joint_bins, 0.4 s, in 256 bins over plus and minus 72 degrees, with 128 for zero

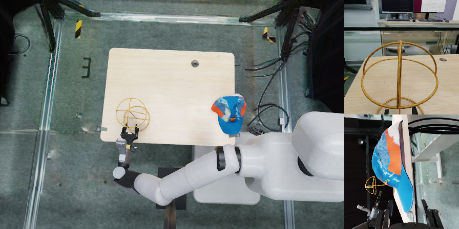R joints -15 24 -36 -51 74 17 60, 189 -55 18, 44 88 -16, -7 -14 -99, 53. L joints 39 47 -3 -36 -79 -46 -62, 157 623 127, 94 -5 -33, -5 -100 1, 46. Camera -6 393 1330, 20 1 -98, 4 -100 0

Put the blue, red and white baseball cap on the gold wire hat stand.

131 121 127 132 127 125 125 198 116 129 134 130 136 132 137 163
